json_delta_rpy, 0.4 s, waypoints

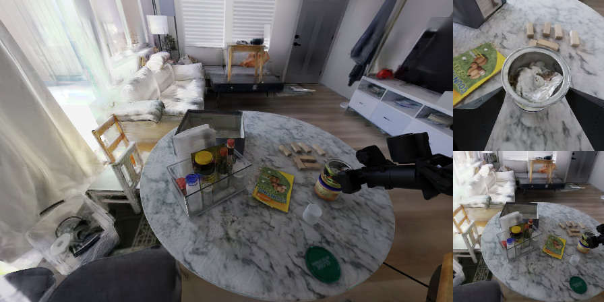R 481 -168 120, 69 -24 -68, -33 -94 0, 76. Camera 430 393 517, 60 -51 -62, -63 -78 3

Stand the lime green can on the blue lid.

{"arm": {"position": {"x": 0.0, "y": 0.0, "z": -7.3}, "rotation": {"roll": 0.1, "pitch": 0.2, "yaw": -0.2}, "grip": 0.70}}
